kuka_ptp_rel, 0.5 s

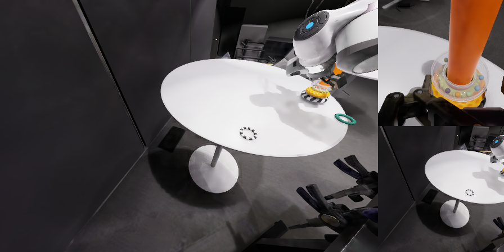R joints -5 33 -4 -113 -66 120 -40, 546 -261 87, -12 -81 -57, -99 15 0, 88. Camera 353 496 329, 62 -30 -73, -43 -90 1

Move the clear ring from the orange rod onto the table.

PTP_REL {A1 -0.83, A2 1.26, A3 -0.69, A4 1.48, A5 0.78, A6 -0.43, A7 0.05}
